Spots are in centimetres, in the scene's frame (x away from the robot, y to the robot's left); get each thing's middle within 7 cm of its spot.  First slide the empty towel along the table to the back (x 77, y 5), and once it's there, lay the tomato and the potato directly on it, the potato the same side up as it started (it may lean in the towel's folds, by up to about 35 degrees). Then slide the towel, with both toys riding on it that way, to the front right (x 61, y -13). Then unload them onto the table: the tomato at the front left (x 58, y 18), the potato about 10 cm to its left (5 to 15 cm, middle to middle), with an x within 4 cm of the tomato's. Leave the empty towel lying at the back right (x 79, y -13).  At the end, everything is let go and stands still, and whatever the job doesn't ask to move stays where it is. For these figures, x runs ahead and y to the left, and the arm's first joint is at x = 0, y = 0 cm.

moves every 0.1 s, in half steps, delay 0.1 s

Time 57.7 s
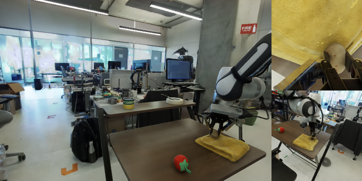C510 R607586412498599511407494537030e630448317

hold
hold
hold
hold
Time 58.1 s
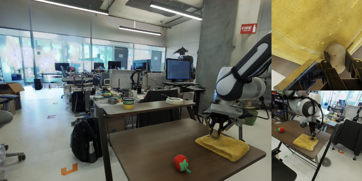C510 R607586412498599511407494537030e630448317

hold
hold
hold
R498500497
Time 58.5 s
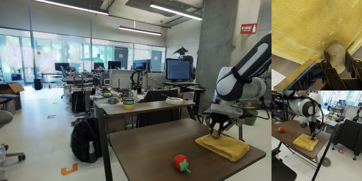C510 R607586412498599511407494537030e630448317

R498500497
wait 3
R498486497
R498472497
R486436488
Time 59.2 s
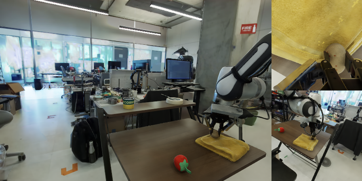C510 R607586412498599511407494537030e630448317

R474402477
R439390450
R410392419
R382420390497502500490
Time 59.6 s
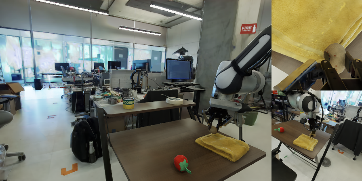C510 R601577410496599511407493535030e628442314

R366446372
R363466367498504501490
R366476372
R372478380502506503490
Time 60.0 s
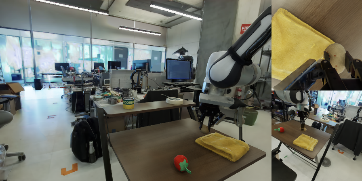C510 R578573392496600507406494534030e620434306

R373478384502508503490
R374476389502508503490
R370474391505508504490
R366474392505506504490
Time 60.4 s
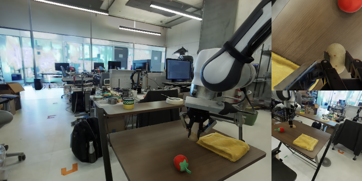C510 R560573377495600506406494534030e612432301

R366476392505506504490
R368482395505506504490
R371488398505508504490
R387518414505508504490
